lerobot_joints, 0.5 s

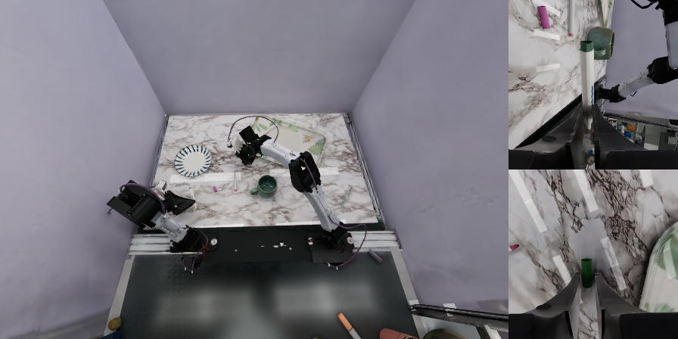R joints 39 142 120 -38 -15 -28, 420 81 18, 18 51 -84, 95 -32 1, 15. L joints 56 98 39 -83 66 61, 161 310 109, 60 -76 -25, 10 -25 96, 11. Camera -160 42 959, 49 -1 -87, -2 -100 0
{"right_j1.pos": 39.5, "right_j2.pos": 142.4, "right_j3.pos": 120.1, "right_j4.pos": -38.4, "right_j5.pos": -15.4, "right_j6.pos": -28.0, "right_grip.pos": 17, "left_j1.pos": 55.9, "left_j2.pos": 98.3, "left_j3.pos": 38.6, "left_j4.pos": -83.1, "left_j5.pos": 66.0, "left_j6.pos": 60.6, "left_grip.pos": 13}

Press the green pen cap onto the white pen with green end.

{"right_j1.pos": 39.1, "right_j2.pos": 137.0, "right_j3.pos": 116.7, "right_j4.pos": -39.1, "right_j5.pos": -15.4, "right_j6.pos": -28.0, "right_grip.pos": 0, "left_j1.pos": 48.4, "left_j2.pos": 93.4, "left_j3.pos": 36.8, "left_j4.pos": -74.7, "left_j5.pos": 70.9, "left_j6.pos": 47.9, "left_grip.pos": 0}
